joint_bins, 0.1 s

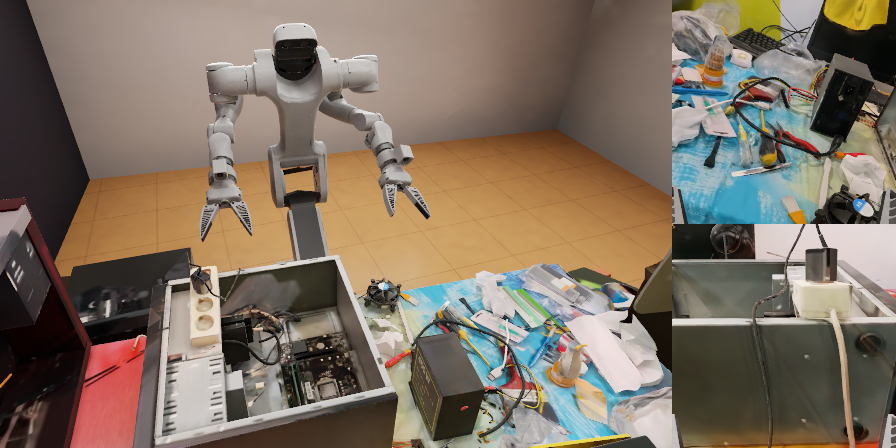R joints -144 4 9 -167 5 -23 6, 216 -263 184, 94 -1 -35, -1 -100 0, 119. L joints 141 -18 -9 -167 -16 30 -11, 217 269 175, 93 3 -36, 14 -95 29, 119. Base. Camera 1247 -187 896, -81 18 -56, 22 98 0

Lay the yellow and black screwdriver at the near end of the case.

128 128 128 128 128 128 128 252 128 128 128 128 128 128 128 254 132 127 128
